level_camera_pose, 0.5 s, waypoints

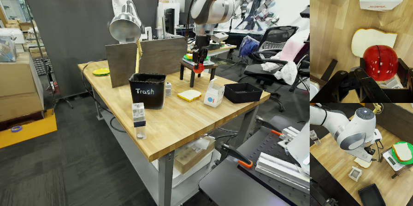R 241 251 852, -3 100 1, -65 -1 -76, 52. Camera 445, -1 49 87, 100 2 0
R560563463497600501435499424052

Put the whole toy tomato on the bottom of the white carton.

R576560451500600500428500431012
